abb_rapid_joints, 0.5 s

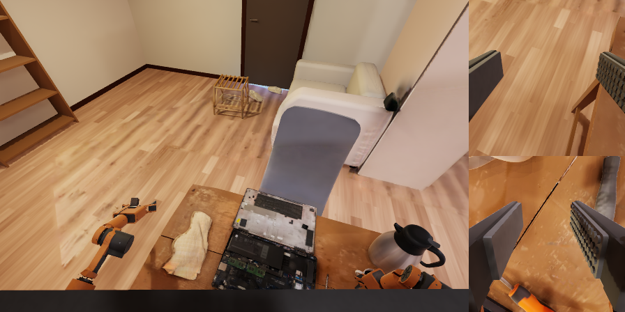R joints 88 -104 -49 -108 -11 88 29, 223 -458 64, 8 -13 -99, -95 -31 -4, 38. L joints -80 -89 103 -102 16 46 -20, 560 401 131, 75 2 -66, 1 -100 -1, 73. Torso joints 120. Base. Camera 55 1 928, 71 0 -70, 0 -100 0
T_ROB_R: MoveAbsJ [87.8,-103.9,-49.4,-107.6,-11.5,88.3,29.0], vmax, fine, tool0;
T_ROB_R: g_MoveTo 38.4;
T_ROB_L: MoveAbsJ [-80.3,-88.8,103.2,-102.4,16.2,45.7,-19.5], vmax, fine, tool0;
T_ROB_L: g_MoveTo 72.6;
Set_torso [120.0];
Set_base [0.0,0.0,0.0];

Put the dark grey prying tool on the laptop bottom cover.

T_ROB_R: MoveAbsJ [82.4,-105.6,-45.1,-112.7,-10.4,87.4,28.9], vmax, fine, tool0;
T_ROB_R: g_MoveTo 40.4;
Set_base [0.0,0.0,-0.1];
